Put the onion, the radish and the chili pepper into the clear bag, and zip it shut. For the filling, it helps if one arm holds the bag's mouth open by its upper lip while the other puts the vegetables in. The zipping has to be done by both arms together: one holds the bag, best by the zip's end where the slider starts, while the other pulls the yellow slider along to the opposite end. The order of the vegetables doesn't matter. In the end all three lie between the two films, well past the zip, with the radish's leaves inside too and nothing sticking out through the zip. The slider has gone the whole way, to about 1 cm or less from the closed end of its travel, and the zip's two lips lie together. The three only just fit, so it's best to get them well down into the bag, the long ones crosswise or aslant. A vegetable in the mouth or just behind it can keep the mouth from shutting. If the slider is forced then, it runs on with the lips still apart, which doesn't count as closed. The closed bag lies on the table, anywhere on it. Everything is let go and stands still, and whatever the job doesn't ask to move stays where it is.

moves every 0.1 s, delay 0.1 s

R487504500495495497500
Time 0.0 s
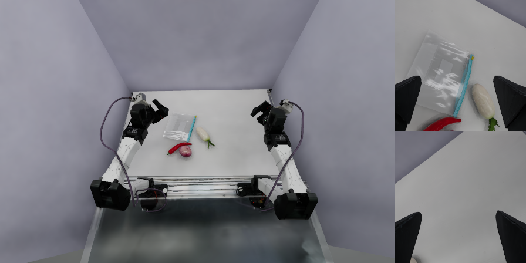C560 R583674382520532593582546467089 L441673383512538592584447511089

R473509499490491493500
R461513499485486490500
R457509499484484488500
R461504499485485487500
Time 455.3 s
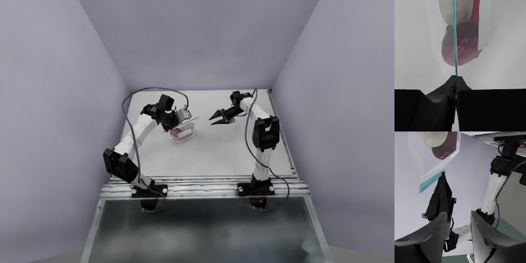C560 R514690377416552481535525410030 L457688371529590533545517413002

R502495496500497501500 L495519518486505494499
R498496497501496501500 L495523519485504493499
R497496498502497501500 L495528517483505493499
R497496499502497501500 L497528512483504493499
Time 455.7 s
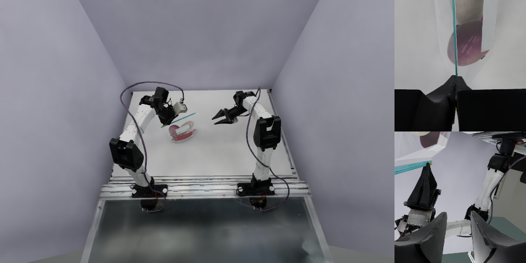C560 R517689376417551480536523409030 L452690381533591526545509411002

R497497499 L496536514482503492499
R497497499 L498543507478504491499
R497499499 L497554510476504492499
R498500499 L496564510475503492499
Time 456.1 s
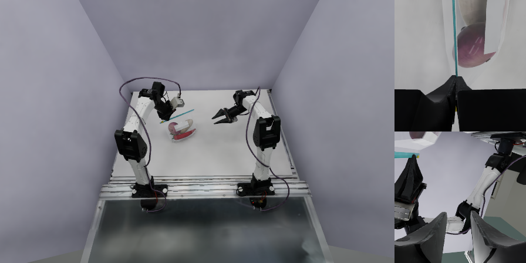C560 R516688376417551480537525411029 L449692390538590521545501411002

L495572504474503493499
L495578502474504495498
L498576494475504497498
L501572483475504499497
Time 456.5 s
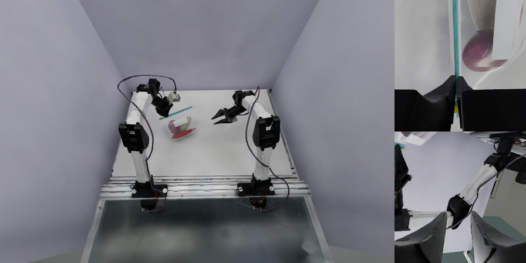C560 R516688376417551479538525411029 L445697400545587518546495411004

L506574474473505499500
L506567469473505500495
L502566476475505500494
L500559481478504500493
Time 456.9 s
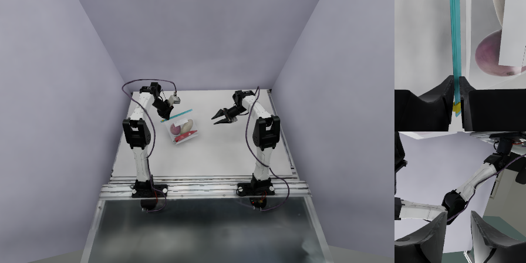C560 R516688376417551479538525411029 L446709400548587508545483412008

L499553488482504498493
L499540492487503499493
L498528493491503499492
L499518492494503499514
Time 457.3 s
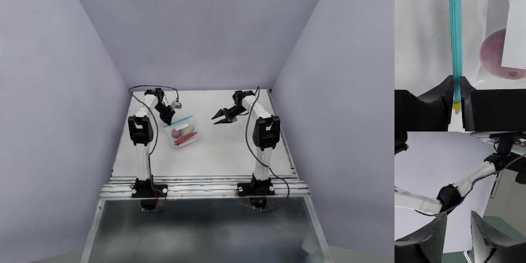C560 R516688376417551479538525411029 L446721398548587495543471415009

L499514493495503499505
L499514493495502499500
L500514493494501499500
L500513493494501499500
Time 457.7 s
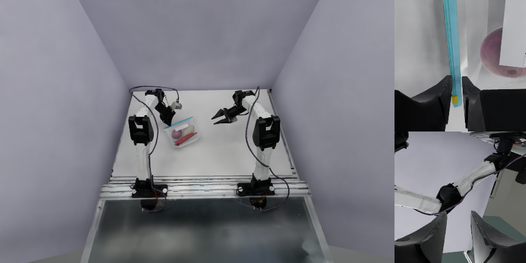C560 R516688376417551479538525411029 L446722398548587494541471414014

L500509494496500499500
L500503496
L500498497499499499513
L500498497499499499513
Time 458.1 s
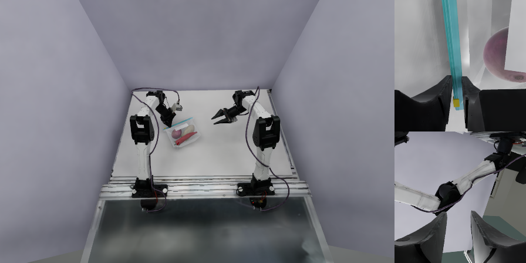C560 R516688376417551479538525411029 L446726398548587491540468414015

L500498497499499499510
L501498497
L502497497
L502496499
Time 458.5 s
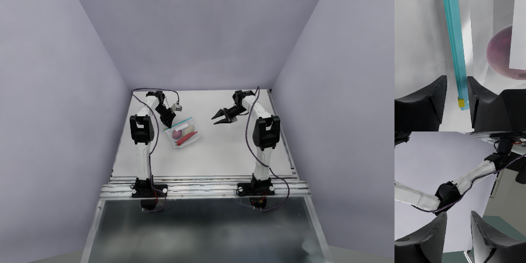C560 R516688376417551479538525411029 L446726397548587490541468415026

L496485501
L489473503
L486460505506500502500
L486454506512500504500
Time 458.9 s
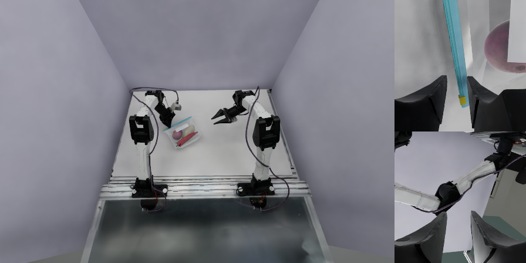C560 R516688376417551479538525411029 L445722398549587491541468415026

L490456501514501507500
L492453502518502509500
L493454506520502510500
L493469508516501508500
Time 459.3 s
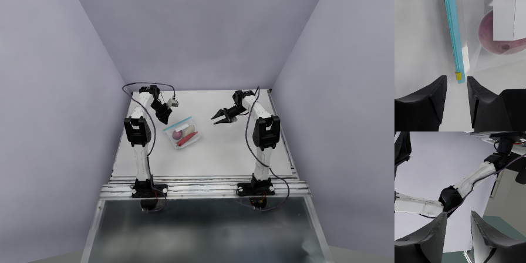C560 R516688376417551479538525411029 L441710397547588499543476413026

L495479510514501508500
L497485510512501508500
L498485509511501508500
L499480510512501507500
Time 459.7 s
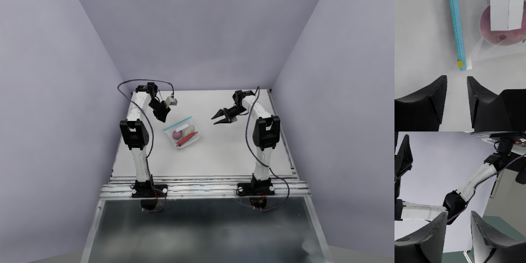C560 R516688376417551479538525411029 L440704396543590506543485411026

L499479510513501506500
L499480510512500506500
L499482510511500506500
L499482511511500506500
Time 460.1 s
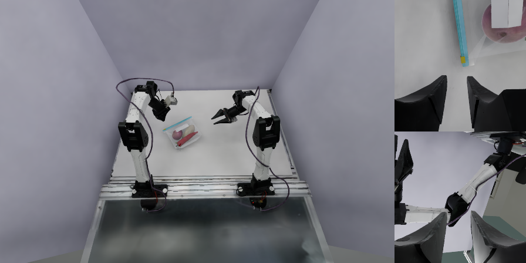C560 R516688376417551479538525411029 L439700396541591511543492410026

L500484510510500505500
L500486510509500505500
L500488509508500504500
L501490508507500504500
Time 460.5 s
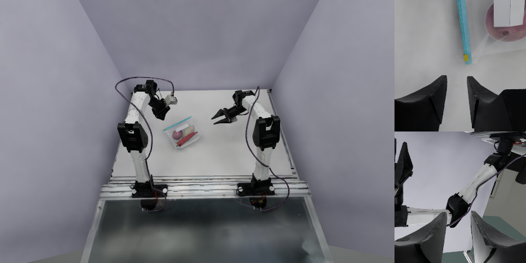C560 R516688376417551479538525411029 L439699397539591514543495410026

L501491509507500504500
L501491509507500504500
L501491507507500503500
L500493505505499502500
